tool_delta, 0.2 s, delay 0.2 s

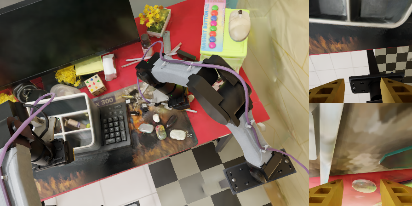R 20 854 338, 43 90 1, -7 2 100, 37. L -335 666 101, 0 100 -1, 97 0 23, 36. Camera 865, -10 93 36, 99 11 0

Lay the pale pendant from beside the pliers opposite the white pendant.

R490501507501502503501 L500500500500500500501
